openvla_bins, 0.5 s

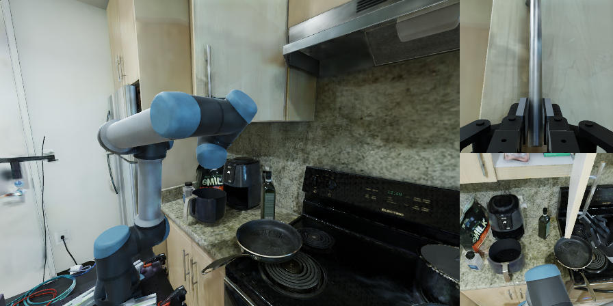R -71 -190 656, -9 -70 71, 99 -2 11, 12. Camera 568, -1 -99 -15

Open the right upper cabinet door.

131 129 123 127 124 127 0
